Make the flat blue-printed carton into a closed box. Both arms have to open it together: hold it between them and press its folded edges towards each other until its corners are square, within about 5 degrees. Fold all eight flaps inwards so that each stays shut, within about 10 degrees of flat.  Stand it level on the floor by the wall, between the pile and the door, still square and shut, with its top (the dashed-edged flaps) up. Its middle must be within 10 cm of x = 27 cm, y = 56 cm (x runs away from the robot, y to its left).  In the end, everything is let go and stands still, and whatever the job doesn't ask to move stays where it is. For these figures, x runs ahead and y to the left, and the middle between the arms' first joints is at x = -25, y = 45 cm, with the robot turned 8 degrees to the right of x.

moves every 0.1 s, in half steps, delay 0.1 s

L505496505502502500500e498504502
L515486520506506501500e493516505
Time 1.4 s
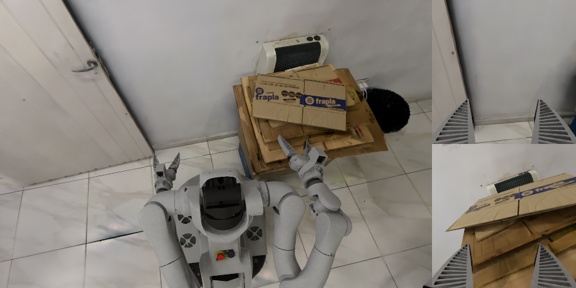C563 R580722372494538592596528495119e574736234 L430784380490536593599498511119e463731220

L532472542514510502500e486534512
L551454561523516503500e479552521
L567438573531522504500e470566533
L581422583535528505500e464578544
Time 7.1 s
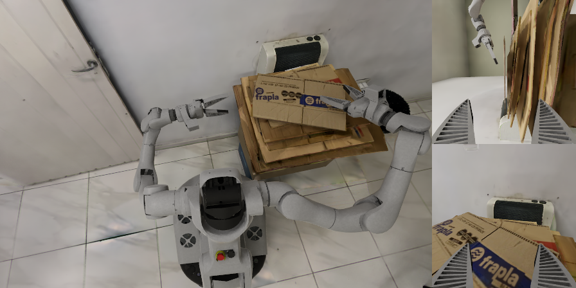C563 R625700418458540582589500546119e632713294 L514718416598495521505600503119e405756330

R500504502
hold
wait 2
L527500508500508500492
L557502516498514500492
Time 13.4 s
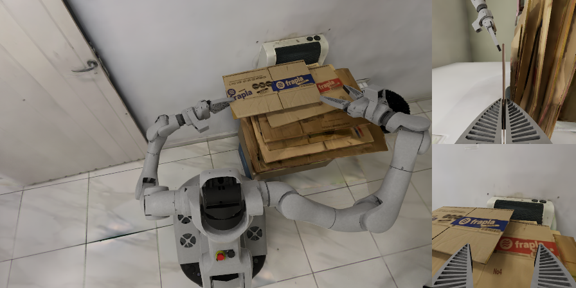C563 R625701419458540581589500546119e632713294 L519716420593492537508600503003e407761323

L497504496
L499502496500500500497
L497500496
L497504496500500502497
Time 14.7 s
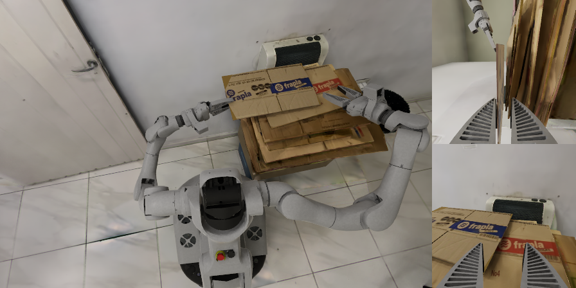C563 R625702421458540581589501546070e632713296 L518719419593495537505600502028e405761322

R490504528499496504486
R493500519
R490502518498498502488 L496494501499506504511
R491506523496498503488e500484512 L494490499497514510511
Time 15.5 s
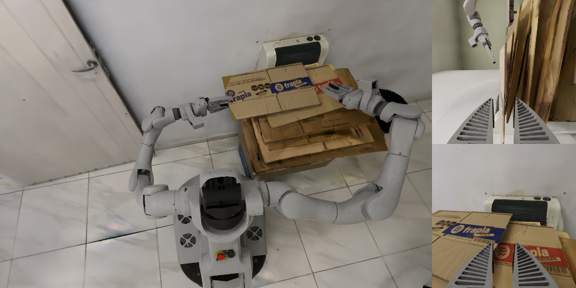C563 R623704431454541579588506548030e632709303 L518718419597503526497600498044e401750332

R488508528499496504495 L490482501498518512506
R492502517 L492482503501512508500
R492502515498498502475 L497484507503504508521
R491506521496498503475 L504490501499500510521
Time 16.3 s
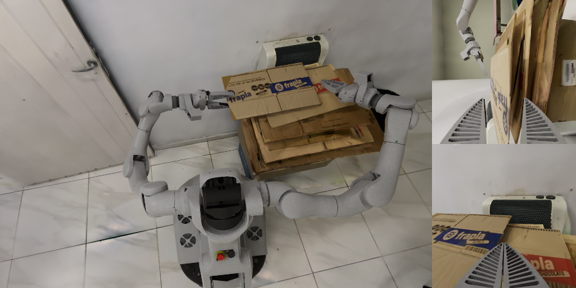C563 R620707440450541576586511550000e631707311 L518717420597518517483598496069e398738342

R492504517 L499486506501500508500
R493510507 L507486505500500512521
R494514503 L513488506497500519521
R494514499e502494488 L515482506497500519511e492428529
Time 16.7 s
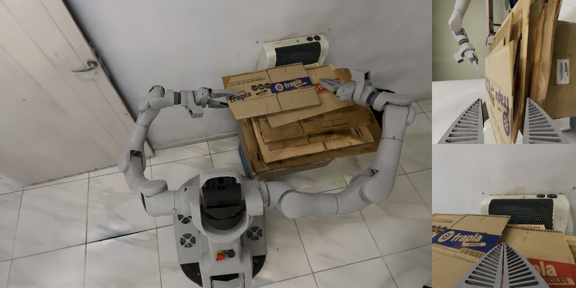C563 R619709443450542576585511551000e631706314 L519717421595527517473596494084e396730345

R496510499e502492488 L511482505500500514500e489430522
R498520498 L503480510502500512521
R498512498 L509484507498500512521
R496506499 L511488505498500514511e501438520
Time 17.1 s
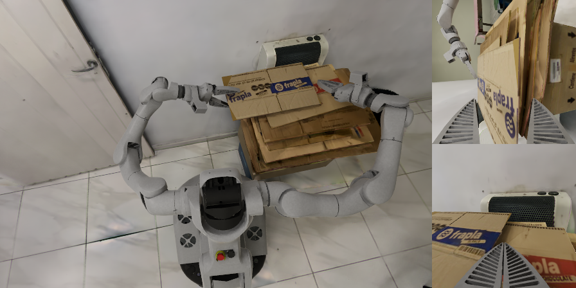C563 R619712443450542576585511551000e631706311 L521716422591538516462592492104e395719350

R498506498 L512488502500500512500e498434514
R498506498 L503480510501498510500
L503482506
R498502500 L506490501499502506511e501454508
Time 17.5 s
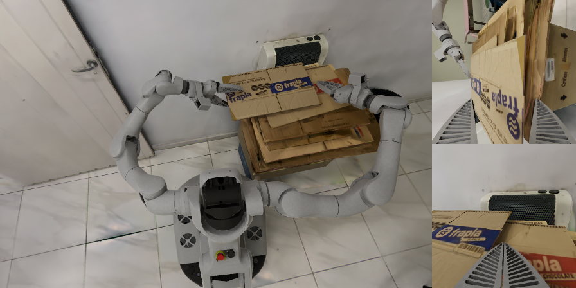C563 R618713443450542576585511551000e631707310 L523715423587546516455589491109e396709353

R496504501 L508498499497502510511e503442510
R496506499 L503484506500498512506
R498506498 L507488503500498512500
R498508498 L510494501497500510500
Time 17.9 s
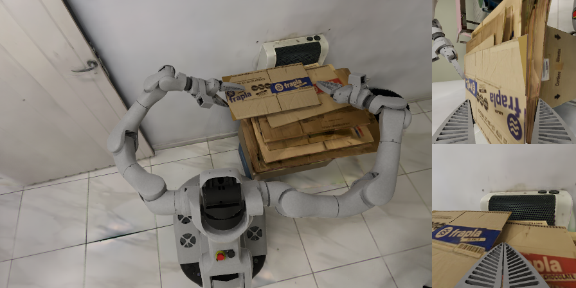C563 R618713443450541576585511551000e631707310 L524716423583554515447584490119e397700355

R498508498 L508494499499502506500e505448503
R496508499 L506494499499502508500e504440501
R496510499 L499484506501500510500
R496510499 L504492501500500512500
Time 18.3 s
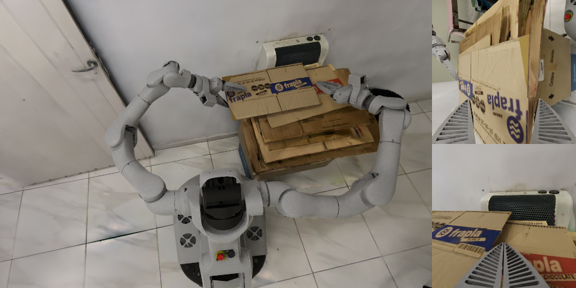C563 R618714443450541576585511551000e631707309 L525717423579560514441580489119e399692357

R496512499e501490494 L508500499498500512500e517448506
R495512497e501490494 L508498497498500512500e517440504
R497518496 L503480504
R497510496 L502484502
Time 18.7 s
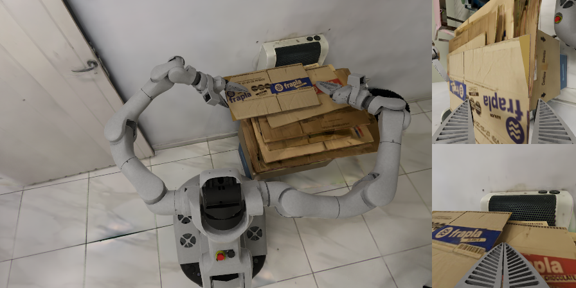C563 R618714443450541576585511551000e632706308 L526719423573567513434574487119e402684358

R497510496 L502496500
R497510496 L504498497
R497510496 L503498495
R497510496 L502498498
R497510496
R497510496
R497510496
R497510496
R497510496
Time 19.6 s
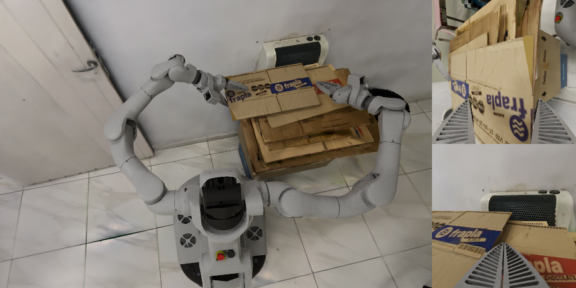C563 R618714443450541576585511551000e632706308 L526718423573567513434574487119e403683359

R497510496
R497510496
R497510496 L502500500
R495510497 L506500499
R493510497 L506502501
R493510495 L507502503e501472494
R493510495 L507500503e501466492
R491510495 L503484506
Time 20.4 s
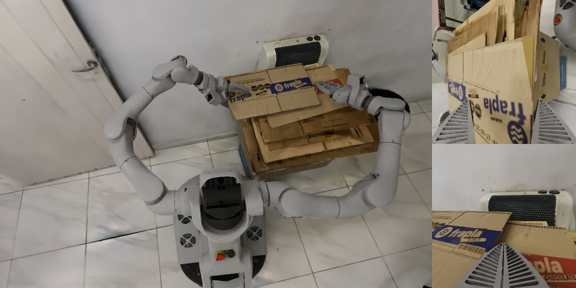C563 R618714443450541577586510551000e632706308 L527720423573568512434574487119e403681359

R489510495 L505492503
R489510495 L507498503
R491510493 L507498503e503478495
R491510493 L507498505e505474495
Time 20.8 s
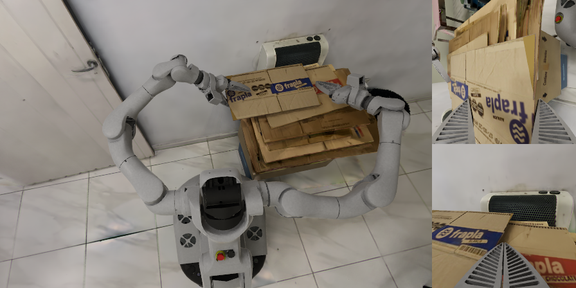C563 R617714443450541577586510551000e632706308 L528719423573567513434574487119e404678358

R489510493 L505486505
R489510495 L507492503
R489510495494498503500 L508498503
R489510493 L508498503
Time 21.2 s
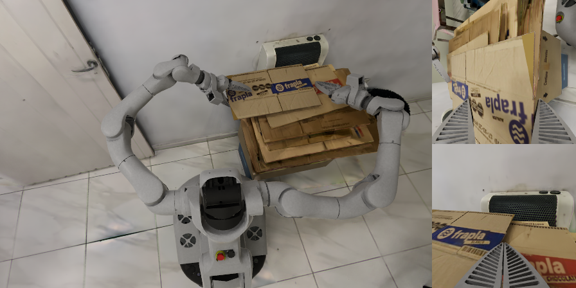C563 R617714443450541577586510550000e632706307 L529719423573567513434574488119e405675358

R489508493 L505498503
R491510495 L503498506e502488498
R493510495 L503498506e502488498
R493510495e501494494 L502490502
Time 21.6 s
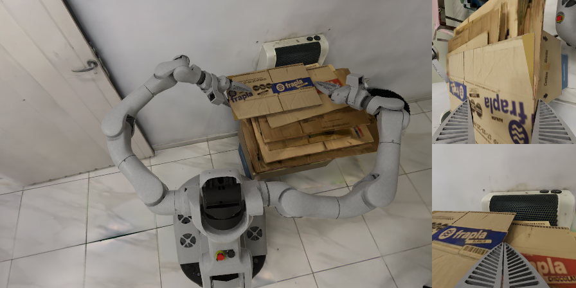C563 R617714443450541576586511551000e632706308 L530719424573568513434574487119e405674358

R493510495 L502496500
R495514495
R495510495
R495510495
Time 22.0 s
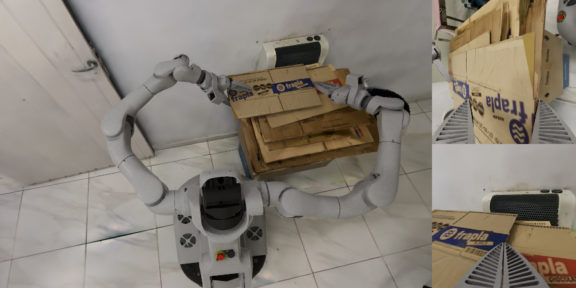C563 R616714443449541576585511551000e632705307 L530718424573567513434574487119e405674358

R495510497
R495510497
R495510497
R495510497
R495510497
R495510495 L502500500
R493510495 L504500501
R493510495 L506500501
R491510495 L506500501
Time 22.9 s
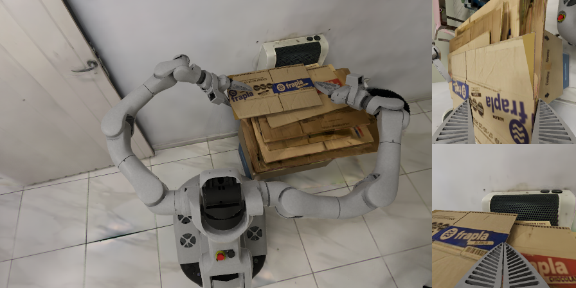C563 R616714443450541576585511551000e632705307 L530718424573567513434574487120e405674358

R491510495 L504500501
R491510495 L504500501
R491510495 L504500501
R491510495 L504500501
R491508495 L504500501
R491508495 L504500501
R491510495 L504500499
R491510495 L504500499
R491508495
R491508495
R491510495
R491510495
R491508495
R491502495 L504494501
R489498495 L504490501
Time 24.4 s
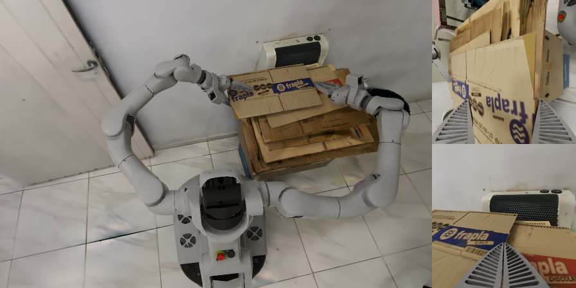C563 R616714443450541576586511550000e632705307 L530718424573567513434574487121e406674358

R489492493 L506480499
R489488493 L506474499
R487488496 L506472499
R486486498 L506476499
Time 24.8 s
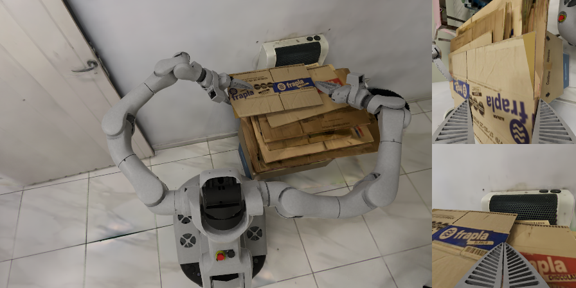C563 R617713442451542576586511550000e632705308 L531715424573567513434574487121e406672358

R485486496 L506478499e507474495
R485484496 L506480499e507472493
R485486496 L504476501
R485488496 L506480499
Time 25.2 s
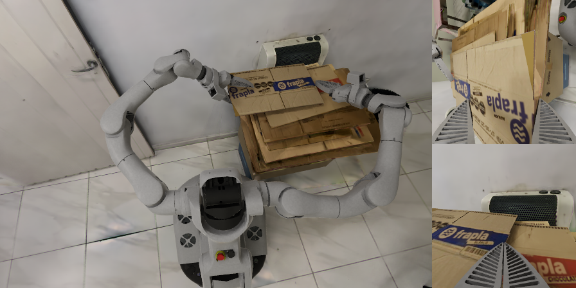C563 R616712443451543576586512550000e632704309 L530713424572568513434574487121e408668357

R485488496 L508484497
R483486496 L506486497
R483488496e501490494 L506486497
R483488496e501490492 L508486497e507482495
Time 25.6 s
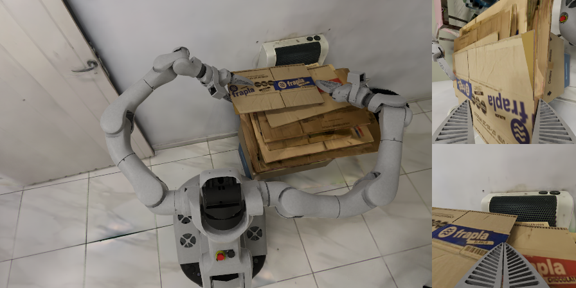C563 R617711443451542576586511549000e632704309 L531710425573567514434574487121e408667357

R483502494 L508488497e507480495
R483494496 L508482499
R481490497 L508484497
R481490497 L508488497
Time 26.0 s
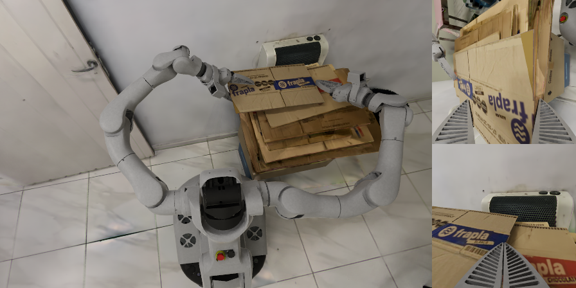C563 R617711442451543576586511549000e632703308 L531709425572568514434574487121e409665356

R479490495 L508490497
R477490495503496504500 L510490497
R477492495503496504500 L510490497
R477492495501496504500 L509488495e507482495
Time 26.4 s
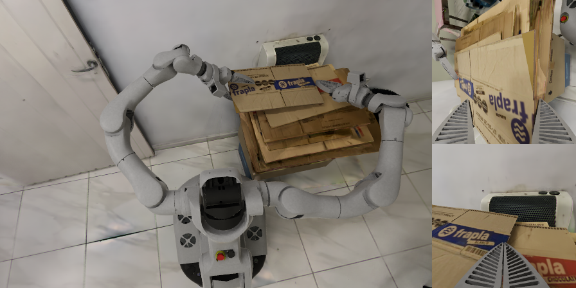C563 R615711442451543576586511550000e632703308 L531708425573567514434574487121e410664356

R494496499 L506490499e507482495
R494496499 L504486501
R494496499e503490490 L504490499
R496498499e503488490 L504492499
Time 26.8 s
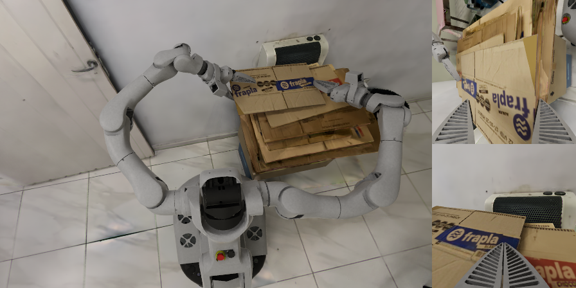C563 R613710442449542575585512551000e632703307 L532706424573567513434574487121e411662356

R500510498 L502496500
hold
R498494500
R498492500
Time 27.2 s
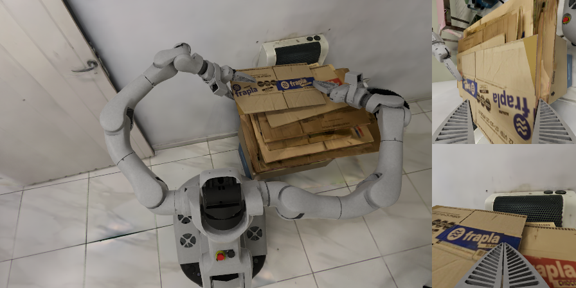C563 R613711442449542575585512551000e632701306 L533706424573567513434574487121e411661356

R500494500
hold
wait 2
R510496501
R521494503
